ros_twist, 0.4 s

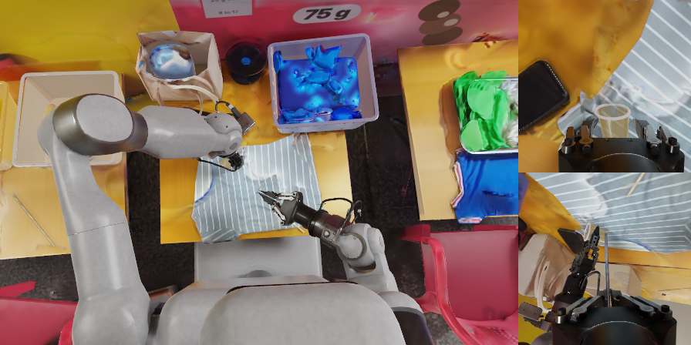R 285 -16 224, 50 74 -45, -86 41 -30, 5. L 416 70 60, 1 -1 -100, -76 -65 0, 56. Camera 150 -6 1231, 18 -1 -98, -5 -100 0

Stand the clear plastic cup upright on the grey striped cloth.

right_twist: {linear: {x: 0.000, y: 0.000, z: 0.000}, angular: {x: 0.00, y: 0.00, z: 0.00}}
right_gripper: {position: 0.000}
left_twist: {linear: {x: 0.000, y: 0.001, z: -0.002}, angular: {x: 0.00, y: 0.00, z: 0.00}}
left_gripper: {position: 0.049}
